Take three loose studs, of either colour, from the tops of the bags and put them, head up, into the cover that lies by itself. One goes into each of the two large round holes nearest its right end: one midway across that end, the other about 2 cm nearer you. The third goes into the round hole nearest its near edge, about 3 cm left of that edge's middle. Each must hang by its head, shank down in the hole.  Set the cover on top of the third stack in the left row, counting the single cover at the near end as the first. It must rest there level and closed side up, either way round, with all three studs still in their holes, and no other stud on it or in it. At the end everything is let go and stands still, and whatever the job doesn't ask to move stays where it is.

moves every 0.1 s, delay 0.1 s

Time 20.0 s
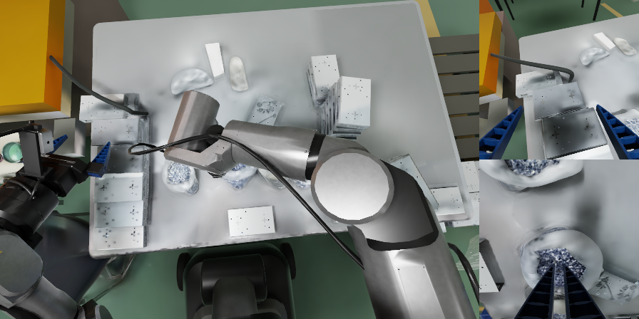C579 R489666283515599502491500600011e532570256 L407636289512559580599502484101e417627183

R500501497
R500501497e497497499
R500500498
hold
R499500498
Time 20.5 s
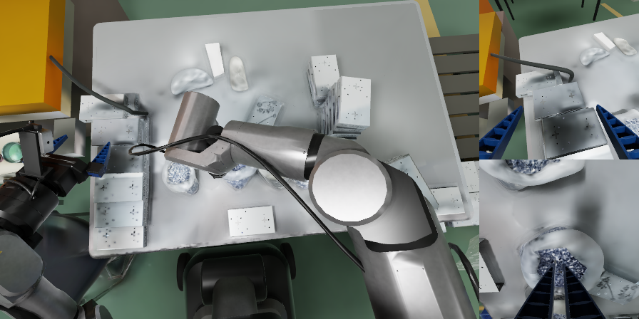C579 R490666283515599502491500600011e531570256 L407636289512559580599502484101e417627183

R499500498
hold
hold
hold
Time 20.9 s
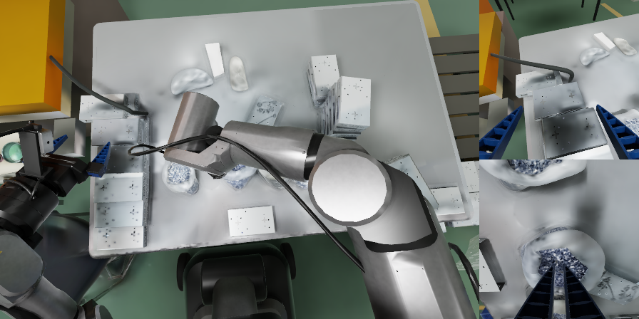C579 R490666283515599501491500600011e531570256 L407636289512559580599502484101e417627183

hold
R501503499500498500500
R501505498500497500500
R502505498500497499500
R502506499500497499500
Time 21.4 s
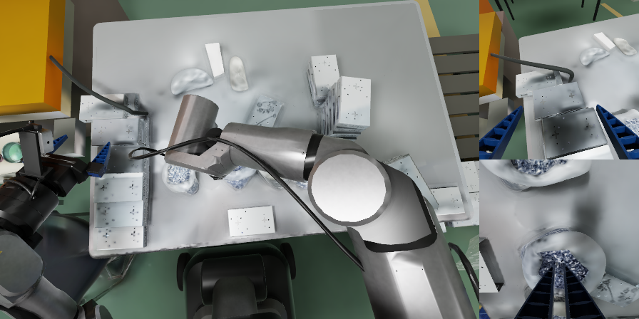C579 R490667282515599502488500599011e531570256 L407636289512559580599502484101e417627183

R501507498500496500500
R502506498
R502506498499498500500
R502507500
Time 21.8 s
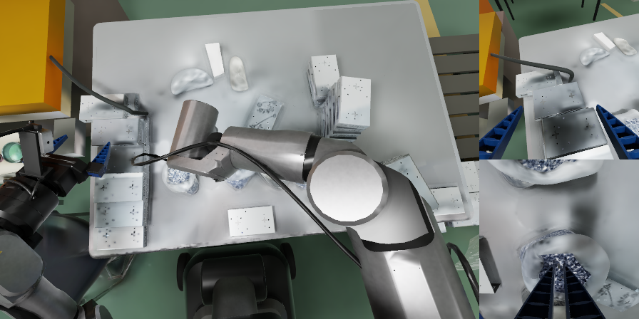C579 R490669281515599502483500599011e531571256 L407636289512559580599502484101e417627183

R502505500
R501504500
R501504500
R501504500
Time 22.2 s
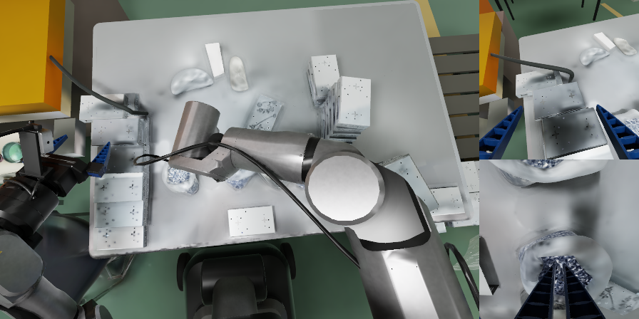C579 R490671281515599502483500599011e531572256 L407636289512559580599502484101e417627183

R501503500
R501503500
R501502500
R501502500
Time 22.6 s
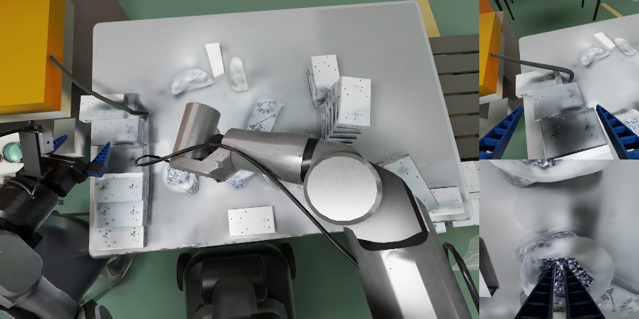C579 R490672281515599502483501599011e531573255 L407636289512559580599502484101e417627183

R501502501
R501502501
R501502501
R501503500
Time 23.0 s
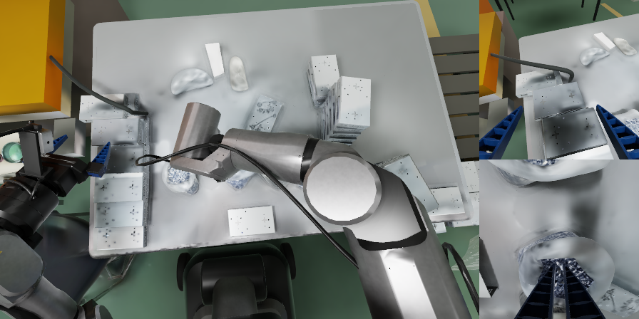C579 R490672282515599502483500599011e531573255 L407636289512559580599502484101e417627183

R501502500
R500500500
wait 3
R501499500500501500500
R502499500501502500500
R502500500
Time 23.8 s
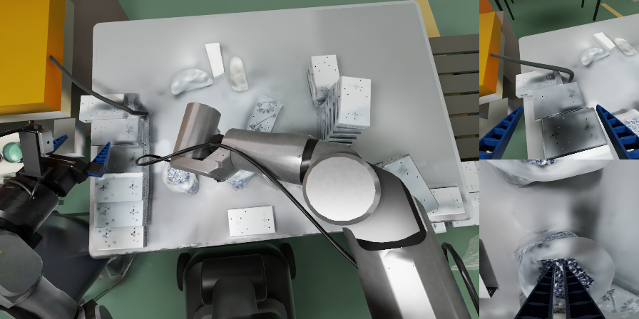C579 R490672281515599502485500599011e531573255 L407636289512559580599502484101e417627183

R501501501
R501501501500500499490
R501501501500500499490
hold
